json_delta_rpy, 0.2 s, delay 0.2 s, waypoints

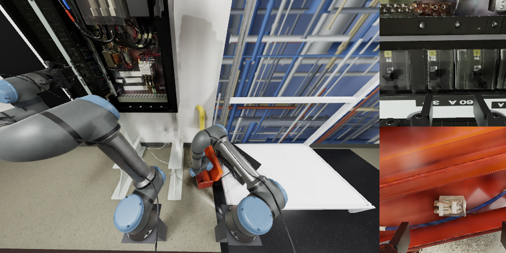R 518 -93 186, 0 0 -100, -100 5 0, 86. L 569 705 1206, 100 0 0, 0 0 -100, 42. Camera -107 3 1362, 76 1 -64, 1 -100 0

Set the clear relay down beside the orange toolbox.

{"right": {"position": {"x": -0.1, "y": 1.0, "z": -15.1}, "rotation": {"roll": 0.0, "pitch": 0.0, "yaw": 0.4}, "grip": 0.61}, "left": {"position": {"x": 0.3, "y": -0.6, "z": -0.3}, "rotation": {"roll": -0.4, "pitch": 0.2, "yaw": -0.1}}}
